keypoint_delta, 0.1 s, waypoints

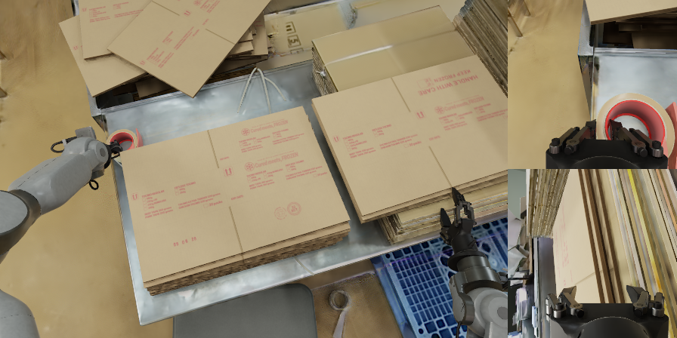R 497 899 283, 13 42 90, -1 91 -42, 78. L -459 1065 517, -18 83 53, 95 0 31, 20. Camera 1096, 0 92 38, 100 0 0

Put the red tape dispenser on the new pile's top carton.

R499488497500536485500470514 L499491500482499495521499508
